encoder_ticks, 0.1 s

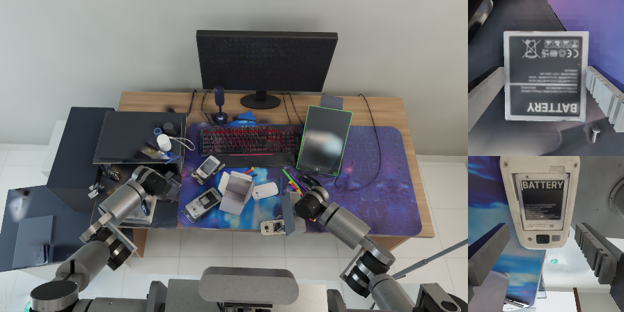R joints 139 -98 29 49 56 -71 -52, 405 -130 52, -4 36 -93, -99 -11 0, 47. L joints -125 -88 135 -46 -28 54 4, 562 319 26, 28 -19 -94, -55 -83 0, 55. Camera -44 12 1402, 48 3 -87, 4 -100 -1
3634,937,2377,2607,2680,1240,1461,47,622,1044,3580,1524,1733,2661,2092,55

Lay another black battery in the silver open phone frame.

3634,937,2377,2607,2680,1240,1461,47,622,1056,3584,1479,1736,2699,2074,49
